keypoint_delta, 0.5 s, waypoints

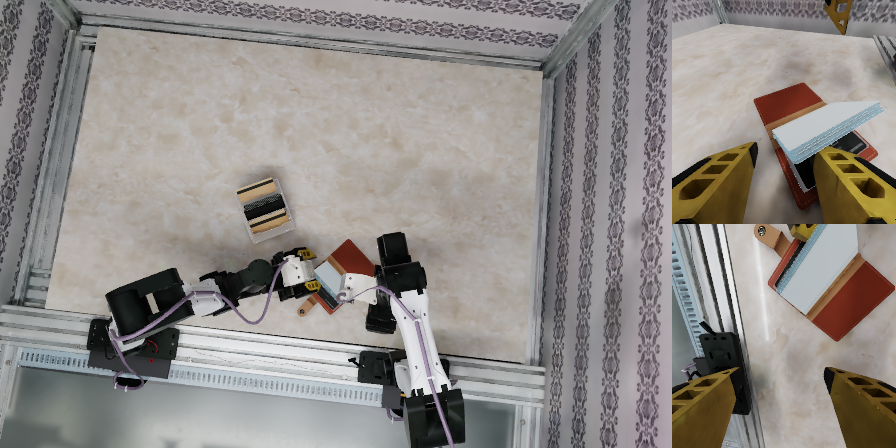R 89 1354 75, -18 98 -12, 16 15 98, 80. L -52 1422 152, 86 46 24, 27 0 -96, 50. Camera 1451, 0 98 18, 100 0 0

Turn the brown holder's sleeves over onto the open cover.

L506492504502498496499498505
